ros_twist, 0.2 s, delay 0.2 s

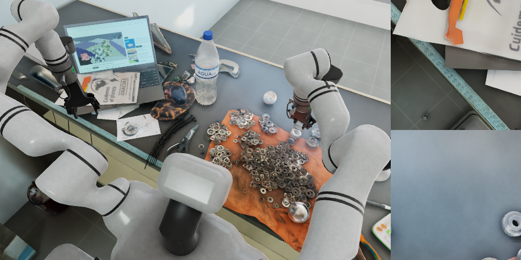R 534 -134 66, 36 -14 -92, -36 -93 -1, 28. L 208 496 102, 0 0 -100, 71 -71 0, 62. Camera -98 -88 711, 54 30 -79, 48 -88 -1

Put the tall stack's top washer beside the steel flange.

right_twist: {linear: {x: -0.045, y: 0.102, z: 0.003}, angular: {x: 0.00, y: -0.12, z: 0.46}}
right_gripper: {position: 0.024}
left_twist: {linear: {x: 0.000, y: 0.000, z: 0.000}, angular: {x: 0.00, y: 0.00, z: 0.00}}
left_gripper: {position: 0.062}
